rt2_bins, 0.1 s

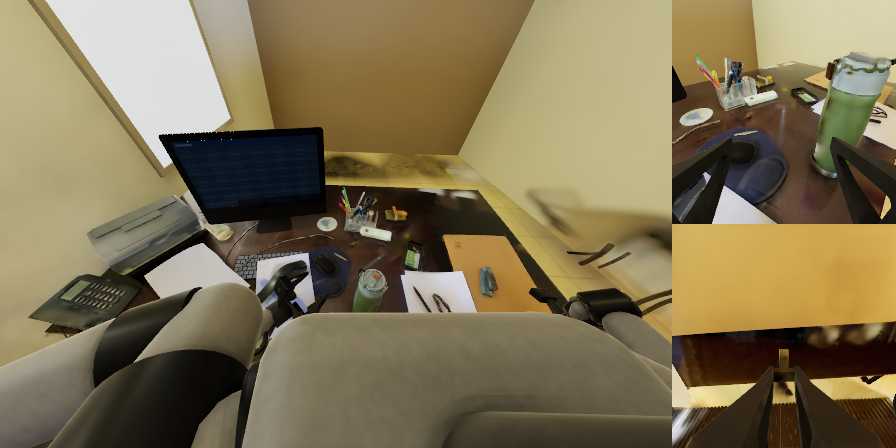R 210 -552 51, 4 -2 -100, -11 -99 2, 19. L 308 112 179, 67 -74 -11, -74 -67 1, 89. Base. Camera 62 60 683, 70 -1 -72, -1 -100 1

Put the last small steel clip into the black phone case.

0 127 127 128 127 128 127 231 128 128 128 128 128 128 0 128 128 128
